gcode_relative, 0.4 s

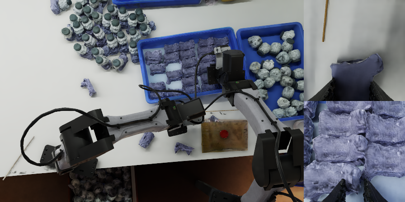R 475 -115 38, 54 24 -81, 41 -91 1, 22. L 235 -27 22, 9 -16 -98, -88 -47 0, 32. Camera 97 30 952, 20 5 -98, 26 -97 0

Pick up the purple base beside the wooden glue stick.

T1 G91 G1 X3.9 Y1.9 Z25.6 A1.3 B-2.6 C0.0 S21.8
T2 G91 G1 X3.3 Y-4.4 Z33.6 A-2.1 B-1.6 C0.1 S21.6
